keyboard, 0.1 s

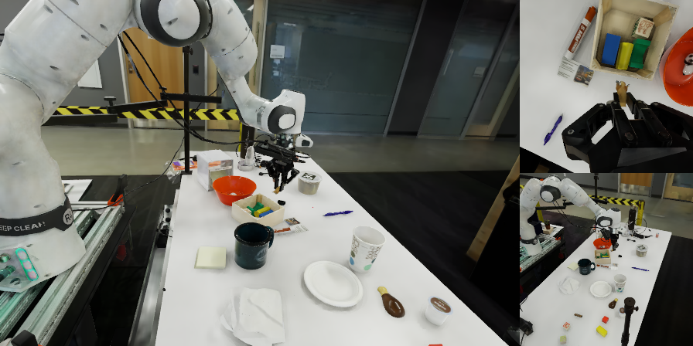R 111 423 844, -1 100 1, -82 -1 57, 17. Camera 531, 4 40 91, 100 -9 0

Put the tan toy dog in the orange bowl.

> a13 w6 x17
